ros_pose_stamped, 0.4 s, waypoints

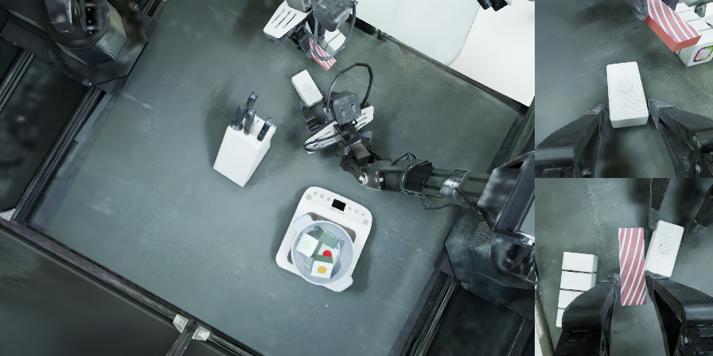R -178 -53 79, 15 52 -84, 97 -24 2, 24. L -104 -2 21, -50 -75 -44, -83 56 0, 40. Camera 148 22 784, -7 -4 -100, -47 88 0
right_pose: {position: {x: -0.1779, y: -0.0527, z: 0.0789}, orientation: {x: -0.754, y: -0.594, z: -0.227, w: 0.163}}
right_gripper: {position: 0.0237}
left_pose: {position: {x: -0.1040, y: -0.0020, z: 0.0215}, orientation: {x: 0.398, y: -0.748, z: 0.252, w: 0.467}}
left_gripper: {position: 0.0398}

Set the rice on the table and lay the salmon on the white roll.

right_pose: {position: {x: -0.2402, y: -0.0663, z: 0.0878}, orientation: {x: -0.658, y: -0.697, z: -0.197, w: 0.208}}
right_gripper: {position: 0.0095}
left_pose: {position: {x: -0.1002, y: 0.0015, z: 0.0257}, orientation: {x: 0.401, y: -0.745, z: 0.253, w: 0.469}}
left_gripper: {position: 0.0536}
